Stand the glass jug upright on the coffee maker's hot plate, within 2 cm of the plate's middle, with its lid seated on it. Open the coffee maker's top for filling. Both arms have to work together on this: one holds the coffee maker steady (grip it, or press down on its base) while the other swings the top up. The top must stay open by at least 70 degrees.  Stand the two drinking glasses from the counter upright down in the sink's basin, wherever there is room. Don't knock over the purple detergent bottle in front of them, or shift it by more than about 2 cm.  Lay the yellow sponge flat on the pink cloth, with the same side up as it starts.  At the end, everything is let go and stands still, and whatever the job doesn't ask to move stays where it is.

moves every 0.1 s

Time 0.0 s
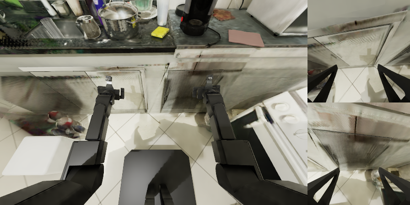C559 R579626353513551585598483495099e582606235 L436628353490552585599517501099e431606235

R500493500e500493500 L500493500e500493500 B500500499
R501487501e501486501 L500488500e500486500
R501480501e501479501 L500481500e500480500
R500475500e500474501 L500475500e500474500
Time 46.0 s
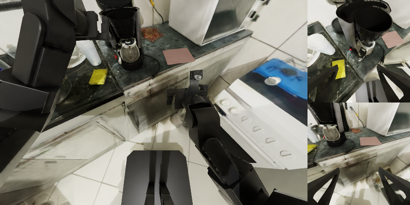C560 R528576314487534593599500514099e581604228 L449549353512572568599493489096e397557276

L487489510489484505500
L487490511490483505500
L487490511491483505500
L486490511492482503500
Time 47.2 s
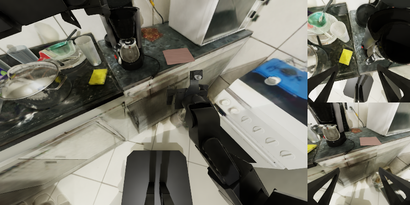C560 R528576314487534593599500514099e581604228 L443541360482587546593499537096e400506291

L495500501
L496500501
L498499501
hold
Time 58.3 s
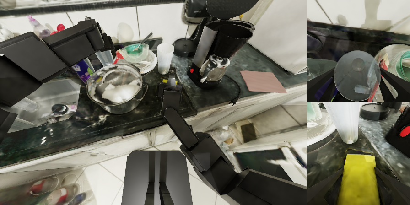C560 R520606339510557582599500488074e560609248 L428584382476582552591501541083e402538297

R501502498500500500493 L500498500500500500487
R501503498499500500493 L500498500500500500487
R506485488 L500479500
R510467480 L500461500
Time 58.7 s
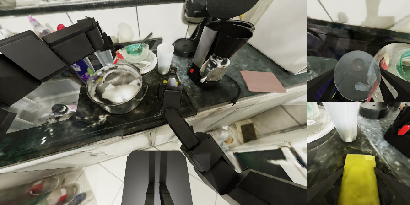C560 R521605336511560579599498487074e561609248 L428583381476584549591501542083e402536297

R512452477503500501490 L499444504
R510445478505499503490 L498435505504501500490
R505462486504499503490 L496442503504501501490
R502478496504500502490 L496453502503501502490e496475498
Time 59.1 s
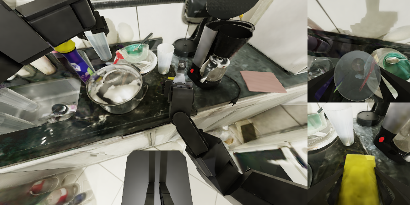C560 R525592329510559580599500488074e563608247 L429564382477584549591500542083e401524298

R500492499e492501495 L497463501502501502490
R500494500e491502493 L499476501
R501494499 L498475502
R499494499 L498477500
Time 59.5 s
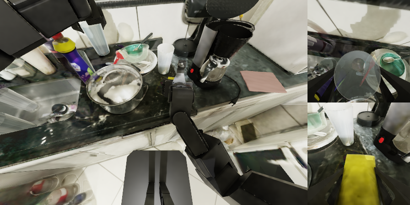C560 R525592330511558581599498488074e562609246 L429557382477584549591501541083e401520298

R499493500 L497475501
R500496500 L497477502503500501490
R500497500 L496481501e498480497
Re494501494 L496483501e498479497
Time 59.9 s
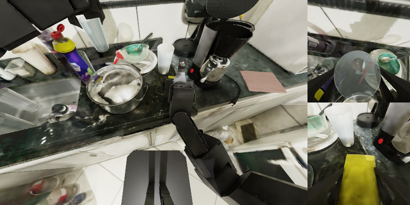C560 R525590330510557581599499488074e561609246 L430553382478584549591500541083e401515299

Re493502493 L494480500502500502490
L495480501503500501490
L495483500
L495486500
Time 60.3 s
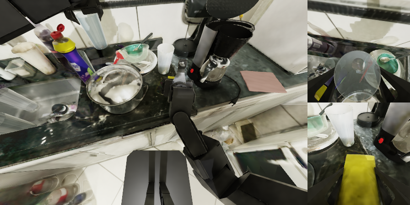C560 R524590329510558581599500488074e560609245 L429549382477584550591500541083e401512298

L495489500
L495491500e498490497
L496491500e498490497
L495489500
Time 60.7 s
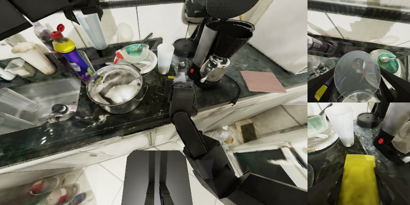C560 R525590329510558581599500488074e560609245 L429549382477584550591501541083e401510298

L496489501
L498492500
L500495500
L501497500
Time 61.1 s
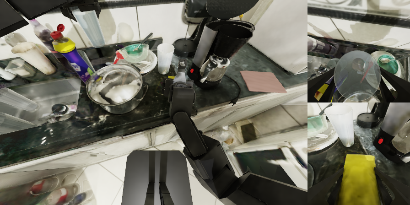C560 R525590329510558581599500488074e560609245 L428547383476582551591501541083e401510298

R500500500500500500504
hold
R500500500500500500490
hold
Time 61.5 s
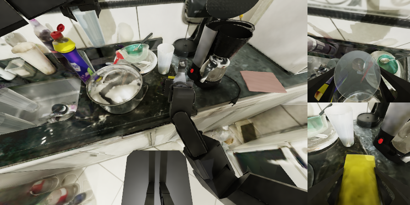C560 R525590329510557581599500488074e560609244 L428547383476582551591501541083e400509297

R511500490500501500504 L486497496
R522501479 L472494492
R529502472500502500490 L461492489
R524502481e512502473 L471494492
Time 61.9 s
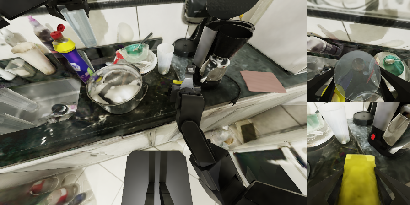C560 R532591322512557581599499486074e565610236 L417545379475582551591501542083e394509292

R521500482500502500504e508502473 L478495493
R526500479500503501500 L478495492
R528500474501502500500 L468492490
R524501482e513498473 L471493492
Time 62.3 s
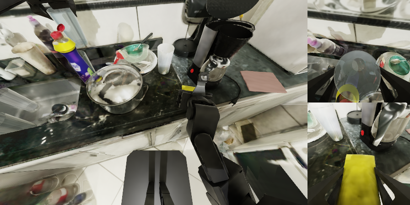C560 R541591314514557581599499483073e569610226 L407543376476582551591501541083e388508285

R524501485500501500490e512497475 L474496490500497499490
R529500485499503501490 L477499487500497499490e487494483
R535498483500502500504 L470498483500497500490e484494478
R527499488 L473497486500497502490
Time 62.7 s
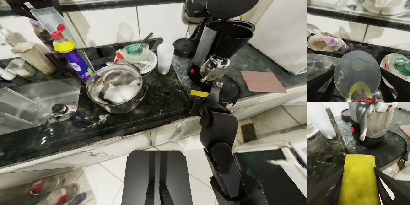C560 R551592308515558580598501481073e576608216 L397542371475583551590499544083e382507278

R529499493501501498500e524492485 L480505482500494501490
R532499497e527489487 L486509477499493501490
R543500495500502498500 L485512471498494501490
R532498497500501497500 L485512478498495501490
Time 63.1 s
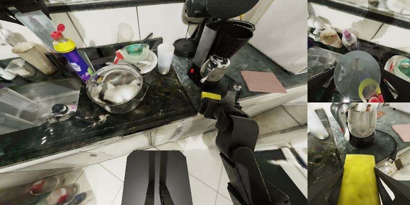C560 R563593306516558580598501480073e587604211 L389542362471582549585498553083e378507272

R528497502 L488515477498493501490
R531498507 L492518473498491501490
R543498508501501497500 L493522468498492502490
R532500505500501497500 L492518476498494502490
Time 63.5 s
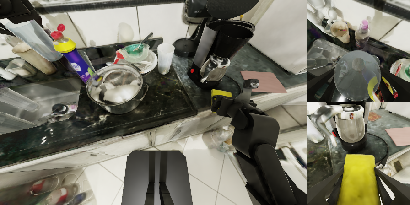C560 R574591308515556582598502481073e599599209 L385546352464582545577498564083e374508266

R530504505498501497500 L489518479498494501490
R533505510 L485519478498492501490
R545504512498501497500 L481522474498490500490
R534505509498501497500 L484517480498493501490
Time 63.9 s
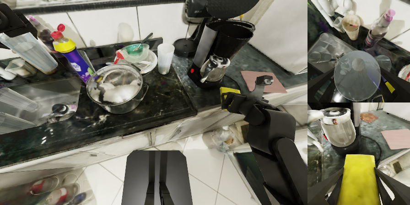C560 R585590311514556582598502482073e608593208 L378552343459582539568500573083e372511261

R534506509498502497500 L483516486498495500490
R534506512 L478517488499494500490
R545505514498501497500 L470522483499491500490
R534505511498501497500 L475517486498492500490
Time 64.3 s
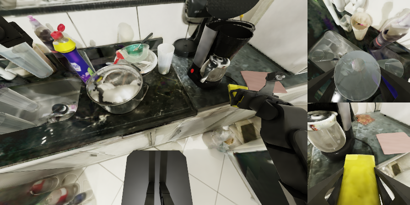C560 R596590316513555582599502483073e615587208 L371557338455582536563500578083e370514256

R534506511497502497500e511490503 L475515491498493499490
R534506515 L470516495499493500490
R544504519499503499500 L462522490499491500490
R535501516499502498500 L469518489498492500490
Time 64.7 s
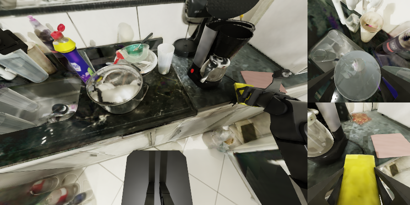C560 R606592320513557581599501483073e619584209 L361562336453582532557500582083e368516253

R533501517 L470515491499493500490
R534501520 L469515494499493500490
R543500524 L462521489498491499490
R535500517499503499500 L468517489498492500490
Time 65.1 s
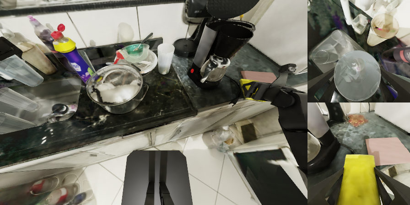C560 R616593327513557581599500484073e623580213 L351567334451582529551499586083e368518251

R532501517 L469515489498492500490
R533502521 L468517491499493500490
R542499525 L462521489499491500490
R533501517 L470518488498492500490
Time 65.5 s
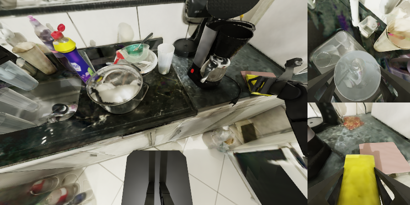C560 R627592334514556582599500484073e626577218 L341572332449582526544499590083e367520250

R532503516 L472518489498493500490
R532503520 L472522492499494500490
R541501524 L467528489498492500490e501516503
R533500517 L476524490497494500490e501514503
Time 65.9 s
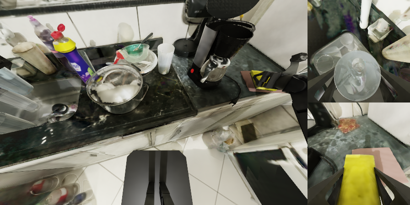C560 R637592341514556582599500484073e629574225 L330578329447582522538500593083e367523250

R532504515498502500500 L485527495498496500490
R532505519 L487531497499497499490
R542502522 L484539495498496499490
R534500514 L487530493497496500490
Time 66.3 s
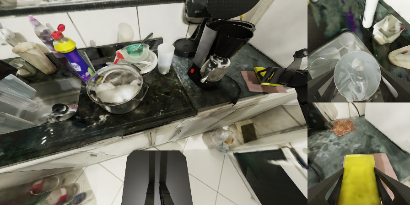C560 R646593349513556582599500484073e631571232 L325588329446582521536500593083e368528252

R526510508 L491531494498496499490
R519517507 L493536497
R520522507 L494544494497498499490
R515517505 L496547494497498499490
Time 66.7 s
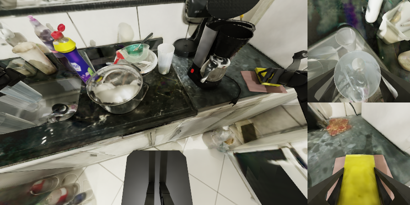C560 R652597351513556582599500484073e631570235 L323599330446582521535499594083e370533255

R510514501 L495542495
R504515499 L495538494498498500490
R502512500 L495528492497498500490
R502509500 L496524492497498499490
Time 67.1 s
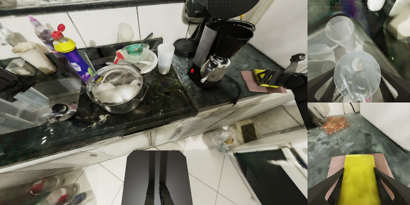C560 R653600352514556582599500483073e631570236 L322610331446582520535499594083e372539258

R503506500 L497522494e505516503
R503504500 L496522492e505516502
R503504500 L499524492
R503504500 L499519493
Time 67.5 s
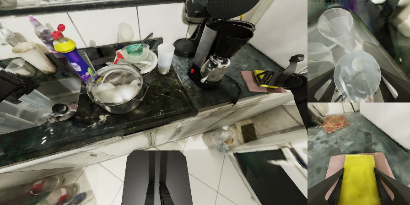C560 R653601351514557581599500483073e631570236 L322615330447582520535500594083e374543259

R502502500 L498513493
L498513493
L499514493
L500516493
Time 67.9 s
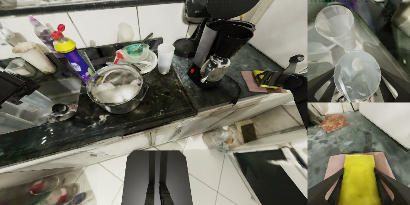C560 R653602351514557581598500483072e631570237 L321617331446582520534499594083e374544260

L501517494
L500514493
L499511493
L499508493
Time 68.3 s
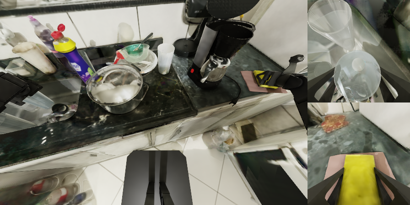C560 R653602351514557581598500483072e631570237 L322619331447582520534499594083e375545261

L499508493
L499508493
L500508493
L500506494
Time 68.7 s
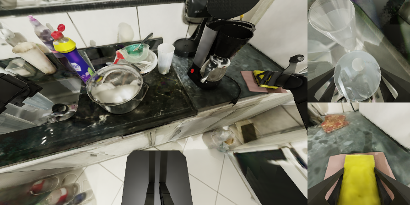C560 R653602351514557581598500483072e631570237 L321620329446582519534501594083e375546261

L500503498
hold
hold
L501502500
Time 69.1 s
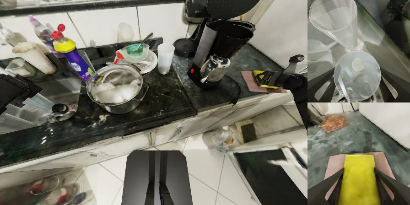C560 R653602351514557581598500483072e631570237 L321620329446582518533501594083e375546261

hold
L502501500
L502501500
L502501501
L502500502
L502500501
L502500501
R500500500500499500529 L502500501500501500517
R500500500500499500529 L501500501500500500517
R501499500500500500519 L501500500500500500514
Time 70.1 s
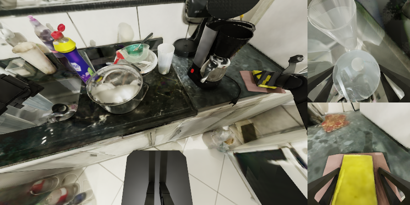C560 R653602351514557581599500483098e631570237 L321621329446582518534501594098e375546261

hold
L497498498
L498498499
L498499499
R495476494 L504477497
R489454489 L510455495
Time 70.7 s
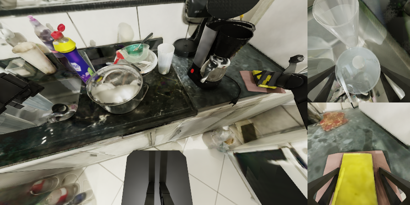C560 R652600350514560579598502481099e631570235 L323617327447583516531502595099e374544259

R478434483503497498500 L518440504500506500500
R474433479504497497500 L525442511499510499500
R478459486503497497500 L531454520498514498500
R486482495503497498500 L532466519497514497500
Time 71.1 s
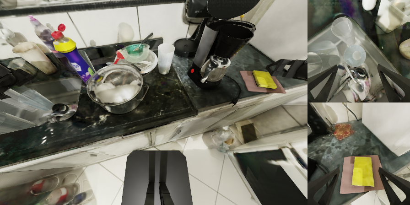C560 R646581344514557581599500483099e633567229 L332599330452586518541504591099e370533254

R496495498 L527473515496512497500
R498500498 L523472513496512498500
R498498498 L522471513496512498500
R498498498 L521475512496511498500
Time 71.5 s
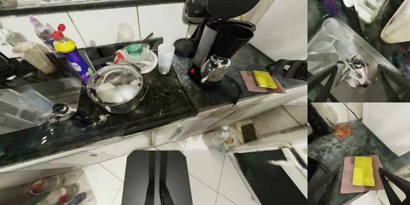C560 R646581344514557581599500483099e633567228 L343590335461590519556507583099e369528255

R498498499 L522475513496511497500
R499498500 L523475513496511497500
R499498500 L521475514497510498500e502494505
L524477514496511497500e503494507
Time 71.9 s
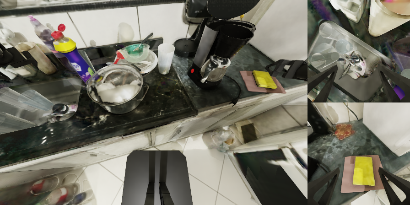C560 R645581344514557581599500484099e633567228 L351581338468593516567511573099e370524257

L529477517496512495500
L527474519498512497500
L526476517497511497500
L526478515495512497500
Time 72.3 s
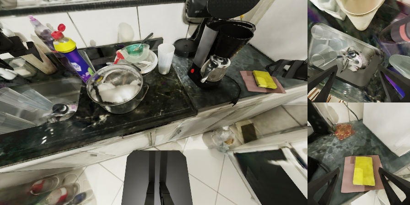C560 R645581344514557581599500484099e633567228 L362573343477596514579510561099e371521261

L525477517497511497500
L524478518497510497500e509481517
L522479517495510497500e510478519
L519477517496509499500
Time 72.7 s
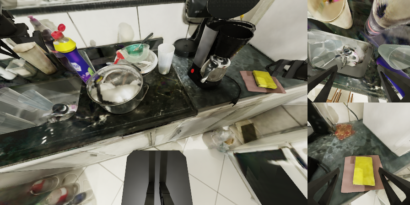C560 R645581344514557581599500484099e633567228 L373565349486598511588508546099e374515267

L521480519496508498500
L523482518495509497500
L522480520496509498500
L521480521496509498500
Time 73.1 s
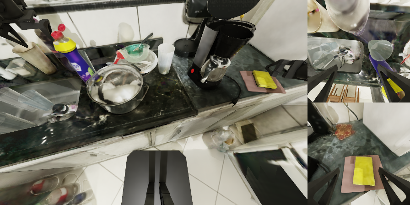C560 R645581344514557581599500484099e633567228 L384559356493600506595505531099e380506275

L521483521495508498500
L520482523496508499500
L510487515498504500500
L509494516498504500500
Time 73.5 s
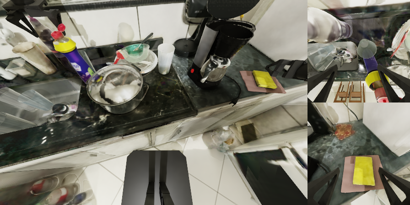C560 R645581344514557581599500484099e633567228 L394554363498600501598502519099e390498285

L516500518496507498500e528487524
L517499520496506499500e531487526
L509506515499503502500
L498516507500499501500
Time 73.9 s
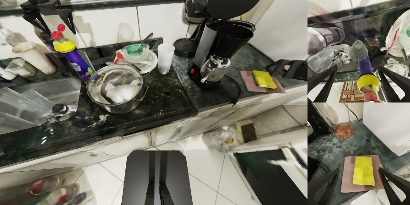C560 R645581344514557581599500483099e633567228 L401556369500600497599500510099e398496292

L494523500
L496518500498500500500
L497512500e505499504
L497510501e505497503
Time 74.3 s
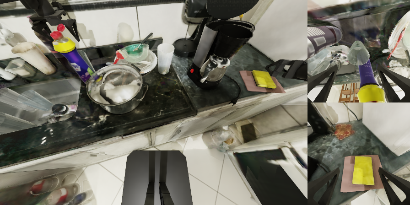C560 R645581344514557581599500484099e633567228 L400565368502600495599498511099e398498293

L495509501500499503500
L498504502
L499506501
L499508500
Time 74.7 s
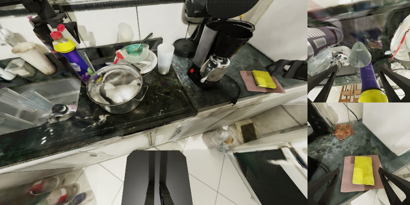C560 R645581344514557581599500484099e633567228 L399566369501600496599499511099e399499294

L499510500
L499510500
L499507500
L499503500
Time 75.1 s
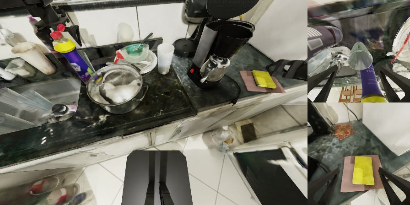C560 R645581344514557581599500484099e633567228 L399569368501600496599500511099e399500294

hold
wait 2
L502512501501504501500
L505524502502508501500
L506530498500507501500
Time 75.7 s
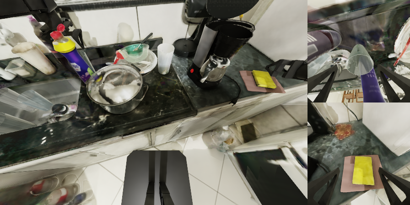C560 R645581344514557581599500484099e633567228 L400574370500600499600500506099e399502295

L506528496500506501500
L506521496500504501500
L504518493
L500511494
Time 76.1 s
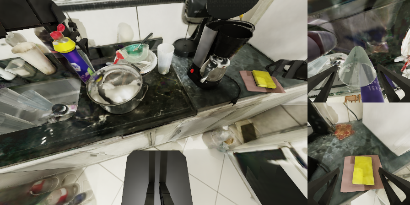C560 R645581344514557581599500484099e633567228 L402582369499600499600501502099e399506296

L500505496
L498501498
L498500498
L498500498
L498500498500501500493
L499500498500501500493
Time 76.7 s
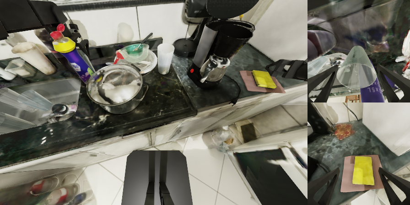C560 R645581344514557581599500484099e633567228 L402583368499600499600501501094e399506296

L499500498500500500495
hold
hold
hold
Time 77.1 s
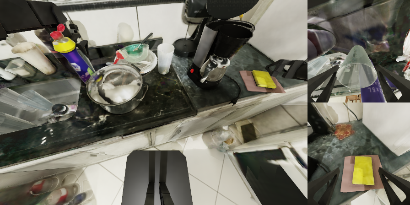C560 R645581344514557581599500484099e633567228 L402583368499600499600501501092e398506295

L499499500500500500478
L499499500500500500478
L499499500500500500487
L499499500500500500487
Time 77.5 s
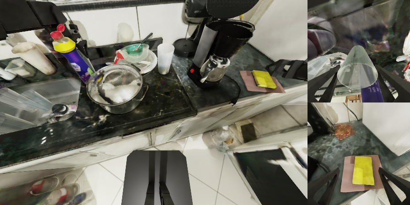C560 R645581344514557581599500484099e633567228 L402583368499600499600501501084e398506295

L499499500500500500487
L497490505
L495481510
L494467513
L498454515503499500490
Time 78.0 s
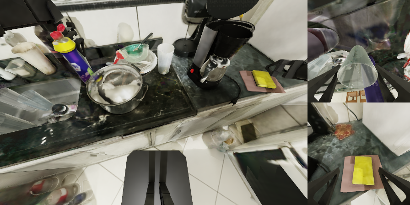C560 R645581344514557581599500484099e633567228 L399578368499600495600501501084e399504295

L503445513504500500490
L504444510504499500490
L504446508503500500490
L505447507
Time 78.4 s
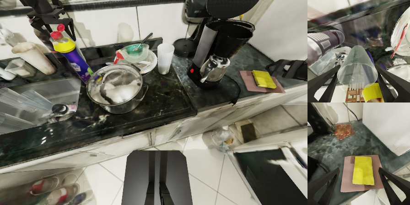C560 R645581344514557581599500484099e633567228 L399560369499600496600501501084e399496293

L505464507
L504480508503500500490
L504492505
L504494505
